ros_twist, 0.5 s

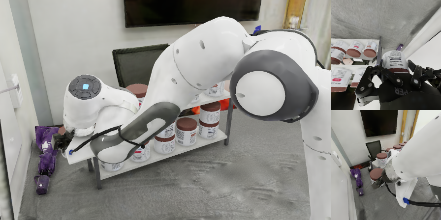R 553 476 296, 55 13 -82, -21 98 2, 86. Camera -259 433 843, 84 -26 -48, -29 -96 0

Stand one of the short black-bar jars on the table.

twist: {linear: {x: -0.019, y: 0.096, z: -0.099}, angular: {x: 0.00, y: 0.01, z: -0.23}}
gripper: {position: 0.046}
